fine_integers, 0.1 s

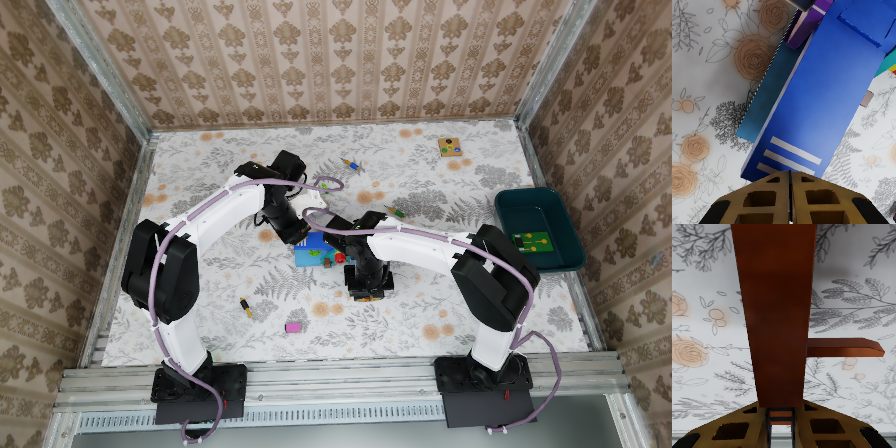R 169 -67 58, -17 0 -98, 3 -100 0, 12. L 307 88 105, 2 -24 -97, -84 -53 11, 0. Camera -138 -9 939, 49 1 -87, -3 -100 -2
16850,-6684,5835,31273,474,-2752,1169,30700,8848,10511,25750,-14070,1882,0

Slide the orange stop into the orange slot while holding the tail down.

17835,-6332,5405,31368,620,-2724,0,30700,8848,10510,25750,-14070,1882,0
